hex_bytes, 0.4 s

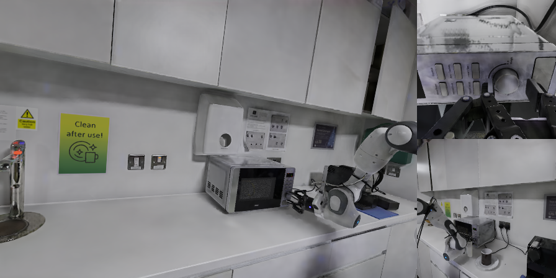R 522 398 1147, -58 5 82, 2 100 -4, 44. Camera 484, 1 10 99, 99 -12 0

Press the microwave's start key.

7E77107278087A87E4F41
